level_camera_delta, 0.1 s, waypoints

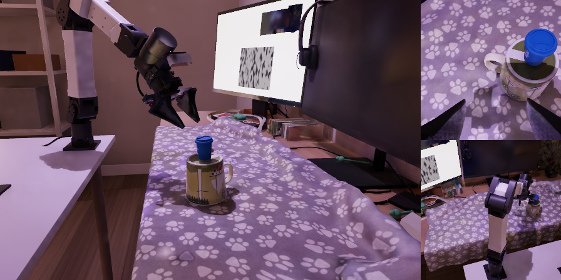R -50 139 656, 59 73 -36, -55 3 -83, 57. Camera 295, 0 27 96, 100 0 0

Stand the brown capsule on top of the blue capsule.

R500510540499491499501
